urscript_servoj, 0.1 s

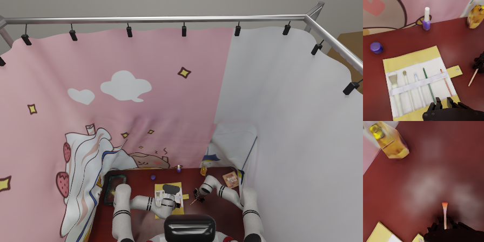R joints 54 104 -140 -67 56 64 109, 348 -88 14, 13 10 -99, -76 -63 -16, 15. L joints -60 -97 155 105 141 76 -268, 293 69 81, 30 -8 -95, -23 -97 0, 17. Camera -56 33 1316, 64 -2 -77, -3 -100 0
servoj([0.9507, 1.8172, -2.4391, -1.1643, 0.9693, 1.1183, 1.8992]) # right
rq_move(196) # right
servoj([-1.0469, -1.6935, 2.7083, 1.8413, 2.4537, 1.3258, -4.6814]) # left
rq_move(184) # left

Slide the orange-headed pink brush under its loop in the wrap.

servoj([0.9633, 1.7633, -2.4147, -1.2576, 0.9914, 1.1854, 1.9362]) # right
rq_move(195) # right
rq_move(180) # left
